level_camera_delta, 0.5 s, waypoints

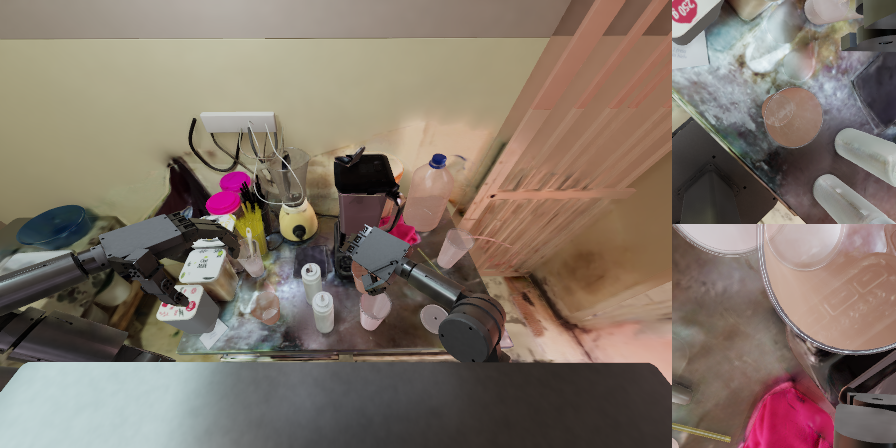R 96 547 323, 17 98 14, 30 8 -95, 79, tips -58 -46 147, -84 -142 146, -53 -148 141, -6 -90 64. L -288 433 242, 23 92 -32, 29 25 92, 115, tips -61 53 145, -88 181 129, -68 210 123, -11 105 32. Base. Head 0 49. Camera 818, 0 75 66, 100 0 0

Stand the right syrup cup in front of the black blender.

R447546516501499500492t500499500i500499500m500500500 L499500500500500500503t500501500i500500500m500500500r500500500 B500500500 E500499
